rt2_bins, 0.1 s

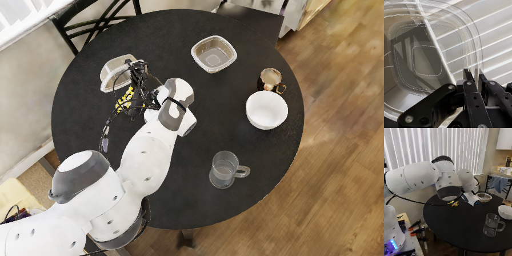R 691 249 209, 15 99 7, 36 -12 93, 9. Camera 300 -384 1076, 35 29 -89, 64 -77 0

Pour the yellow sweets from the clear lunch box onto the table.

0 127 127 131 118 130 130 228
